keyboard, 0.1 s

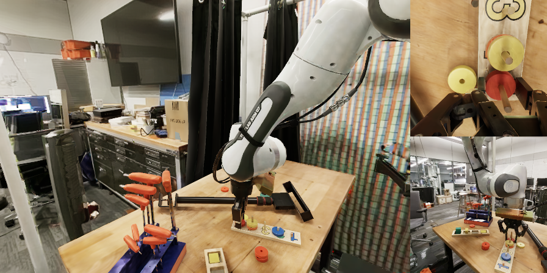R 108 451 595, 0 100 0, -38 0 -93, 36. Camera 475, -1 24 97, 100 3 0

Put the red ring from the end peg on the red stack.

> x36
